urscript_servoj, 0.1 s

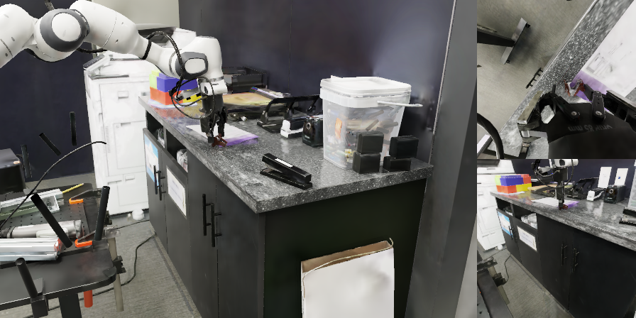R joints 30 57 -20 -62 17 120 59, 756 239 132, 7 -1 -100, 74 67 5, 66. Camera 310 -1146 579, 34 88 -34, 93 -36 0
servoj([0.5264, 0.9904, -0.3517, -1.0835, 0.2946, 2.0979, 1.0297])
rq_move(56)

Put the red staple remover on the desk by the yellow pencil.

servoj([0.5022, 1.0281, -0.3297, -1.0466, 0.3126, 2.1319, 1.0027])
rq_move(55)
